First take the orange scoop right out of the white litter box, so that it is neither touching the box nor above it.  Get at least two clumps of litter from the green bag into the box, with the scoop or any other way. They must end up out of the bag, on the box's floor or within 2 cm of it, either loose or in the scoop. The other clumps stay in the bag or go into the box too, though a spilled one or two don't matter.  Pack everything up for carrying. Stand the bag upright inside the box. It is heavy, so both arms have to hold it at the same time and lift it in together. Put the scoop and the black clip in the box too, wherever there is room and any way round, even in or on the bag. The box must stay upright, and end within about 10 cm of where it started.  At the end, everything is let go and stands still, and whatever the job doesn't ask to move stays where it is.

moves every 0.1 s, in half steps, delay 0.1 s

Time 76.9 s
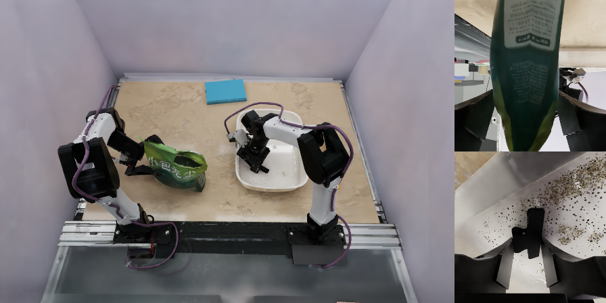C561 R529729361480598496554515583042 L444697347566574483523502597088

R519496550512502501490
R526496566512502501490
R528496572512500501490
R528496572511498498490
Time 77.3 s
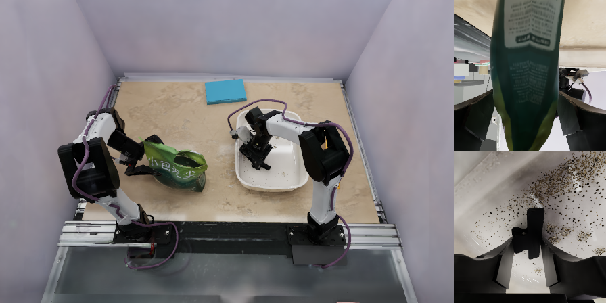C561 R531729364479598496556515582042 L444697347566574483523502597088

R530496567509496498490
R532496565507496496490
R534496565509496496490
R536496566509496496490
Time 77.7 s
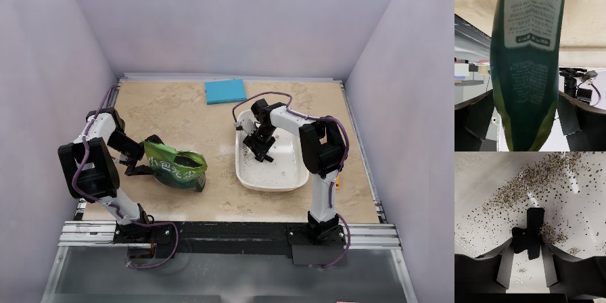C561 R534729374477597497556516581041 L444697347566574483523502597088

R536496564507496496490
R538496564507496496490
R538496564508496494490
R539496563508496494490
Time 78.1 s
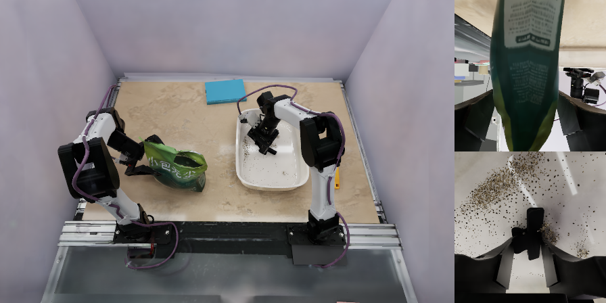C561 R539729383476597497555516582041 L444697347566574483523502597088

R537496560508496494490
R536496558506498493490
R530496546506498493490
R526496537506498493490
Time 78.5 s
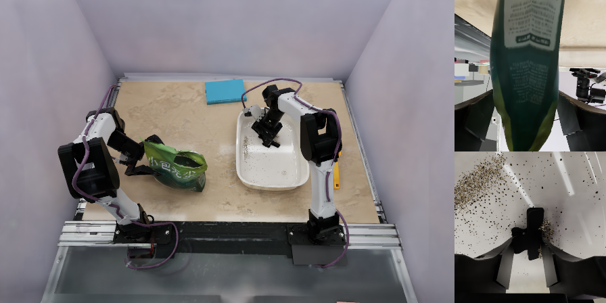C561 R543729392476597498555515582041 L444697347566574483523502597088

R520498521506498493490
R513496513504498493490
R512498509506498493490
R512498509505500495490
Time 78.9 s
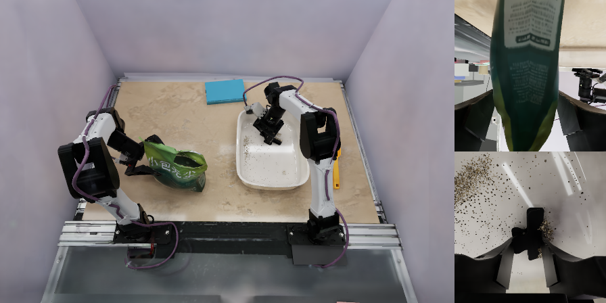C561 R545729394477597498555515582041 L444697347566574483523502597088

R510498509505500495490
R510496511506500493490
R510496509505500495490
R508498508505500495490
R508496508505500495490
R508496508505500495490
R508496508507500497514
R508494508506500499514
R505494505507502504514
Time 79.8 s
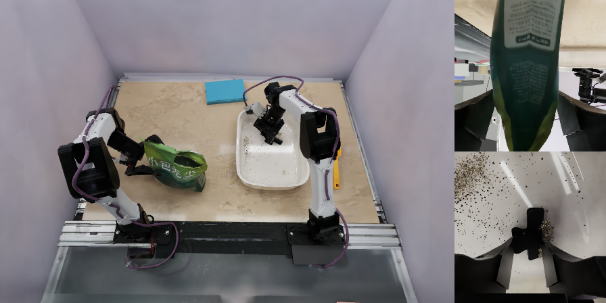C561 R545729395478598499554513583041 L444697347566574483523502597088

R500494502507502506500
R500480502507502506500
R499466504505502505500
R500426502
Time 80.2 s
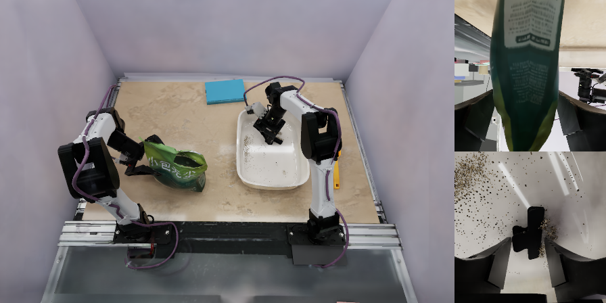C561 R546729395478597501555512583054 L444697347566574483523502597088

R496390499
R505360495503506503500
R518348484505512503500
R550368460504526501500
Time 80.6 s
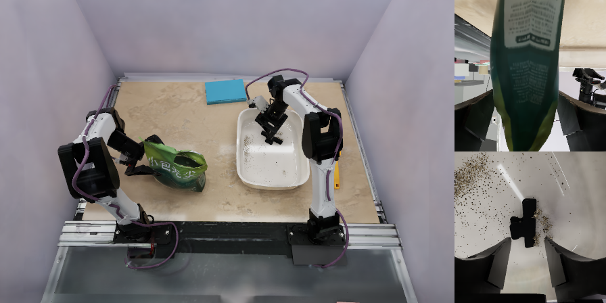C561 R547720398478597503556510582054 L444697347566574483523502597088

R574386446504538501500
R588414439504548499500
R594438434502552499500
R591462437504554499500
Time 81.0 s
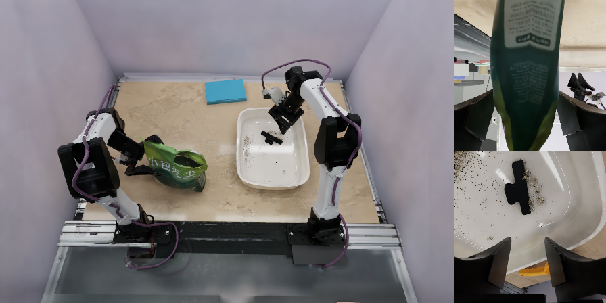C561 R560707392480598509568507573054 L444697347566574483523502597088

R587472446508554500500
R585478452512554501500
R584476458514554501500
R582478458516554502500
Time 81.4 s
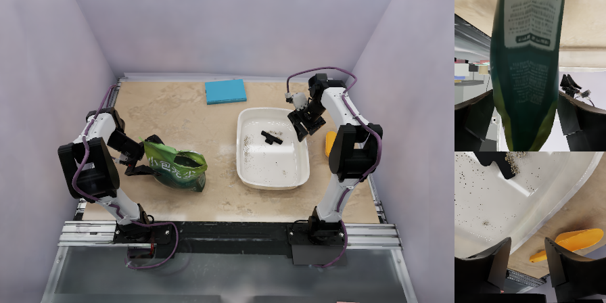C561 R577706382486598512585505553054 L444697347566574483523502597088

R580480457516554500500
R580484455516554500500
R580486457518554500500
R580492457518554500500
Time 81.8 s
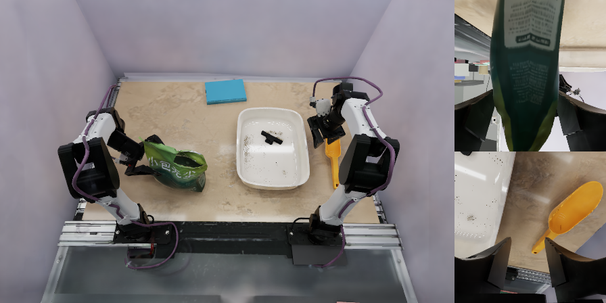C561 R592706373492598519596503529054 L444697347566574483523502597088

R580498457518552500500
R568506465516546500500
R555512474516538500500
R531514491515526499500
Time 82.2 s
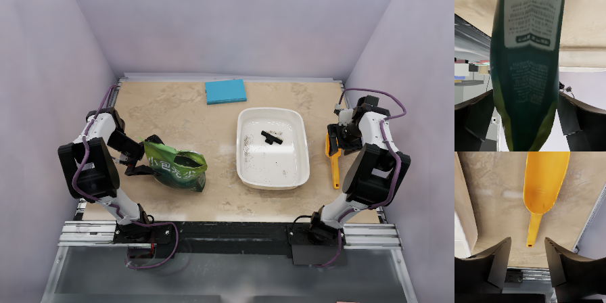C561 R605708364498597524600501503054 L444697347566574483523502597088

R512512501512516501500
R500498510513508499500
R495490513512506501500
R495486511510506500500
